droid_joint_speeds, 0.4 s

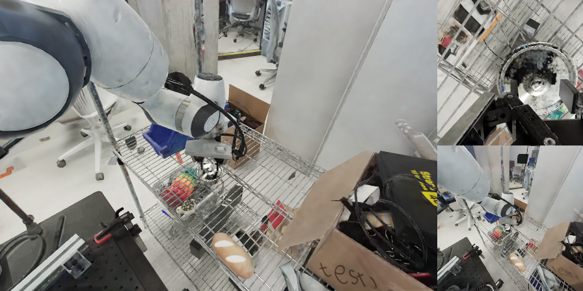R joints 5 48 8 -95 -11 142 -24, 662 152 48, 1 0 -100, -69 73 -1, 52. Camera 318 -260 636, 51 54 -67, 75 -66 3

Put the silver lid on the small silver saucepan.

[-0.03, -0.33, 0.04, -0.22, 0.04, -0.11, -0.01, 0.40]
